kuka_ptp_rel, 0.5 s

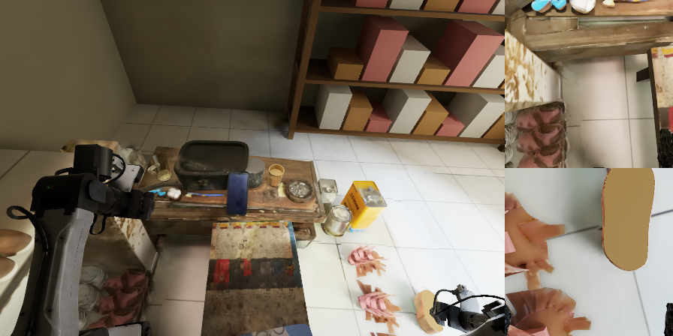R joints -68 119 56 -18 -18 -54, 173 -635 205, 32 -2 -95, -22 -97 -5, 94. L joints 11 77 99 -83 5 11, 279 373 592, 49 1 -87, -2 -100 -2, 94. Camera -65 56 1132, 69 2 -72, 7 -100 4

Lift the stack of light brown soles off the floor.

R: PTP_REL {A1 0.71, A2 16.66, A3 4.96, A4 12.20, A5 1.62, A6 3.15}
